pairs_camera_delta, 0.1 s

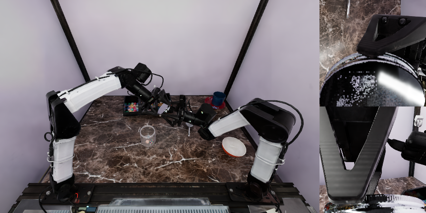R 29 17 622, -95 -30 4, 23 -64 73, 85. L 10 11 601, 74 60 30, 64 -51 -57, 94. Camera 651, 0 -76 -64

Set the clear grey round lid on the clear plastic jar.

R: position x=+0 y=+0 z=+0 grip=-10 | L: position x=+3 y=-7 z=+13 rotation rx=+0.0 ry=-0.4 rz=-1.0
